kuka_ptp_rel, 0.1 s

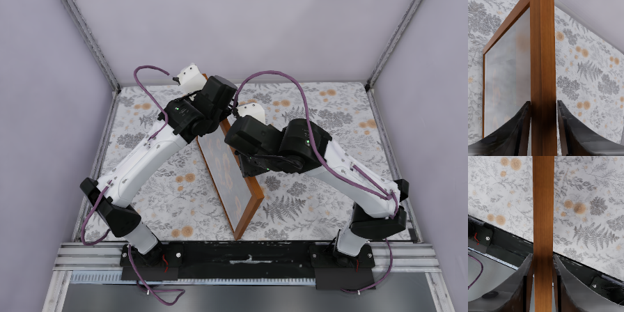R joints 68 98 127 -88 23 43, 164 2 342, 52 32 -79, 37 -92 -12, 20. L joints -44 93 107 -59 -39 -62, 348 85 332, 83 7 -55, 35 -84 41, 28. Camera -158 19 959, 49 2 -87, 1 -100 -2

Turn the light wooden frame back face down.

R: PTP_REL {A1 0.02, A2 0.02, A3 0.03, A4 -0.09, A5 0.04, A6 -0.01}
R: GRIP(36.2)
L: PTP_REL {A1 -0.04, A2 0.02, A3 -0.02, A4 0.05, A5 -0.02, A6 -0.02}
L: GRIP(22.9)
